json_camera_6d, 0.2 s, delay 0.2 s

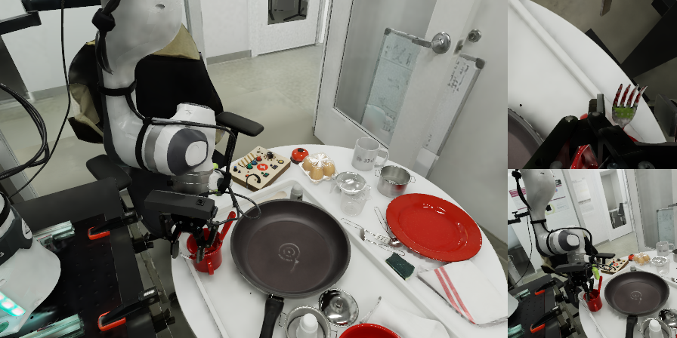R -153 199 746, -11 96 26, -98 -15 15, 53. Camera 751, 0 -77 -64
{"arm": {"position": [-0.153, 0.199, 0.746], "rotation": [-0.178, 0.235, -0.956, -0.978, -0.148, 0.145], "gripper": 0.053}}

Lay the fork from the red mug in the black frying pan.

{"arm": {"position": [-0.147, 0.201, 0.749], "rotation": [-0.182, 0.237, -0.954, -0.979, -0.132, 0.154], "gripper": 0.054}}
